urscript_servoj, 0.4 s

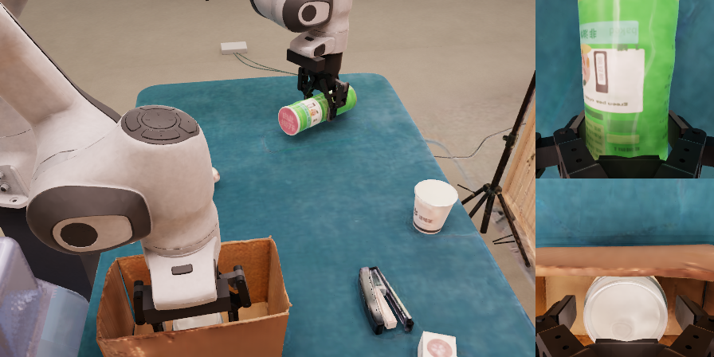R joints 1 0 11 -159 0 159 48, 380 -171 86, 1 1 -100, -99 -15 -1, 85. L joints 9 40 9 -99 -13 135 121, 622 443 46, -4 -7 -100, -65 76 -3, 63. Camera 466 -561 660, 2 77 -63, 100 -4 -1
servoj([0.0141, -0.0013, 0.1868, -2.7718, 0.0049, 2.7763, 0.8366]) # right
rq_move(0) # right
servoj([0.1652, 0.7051, 0.1649, -1.7269, -0.2235, 2.3486, 2.1146]) # left
rq_move(66) # left

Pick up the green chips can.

servoj([0.0202, -0.1142, 0.1895, -2.7715, 0.0503, 2.6632, 0.8039]) # right
servoj([0.2450, 0.6278, 0.1204, -1.5940, -0.3253, 1.9040, 2.0777]) # left
rq_move(184) # left
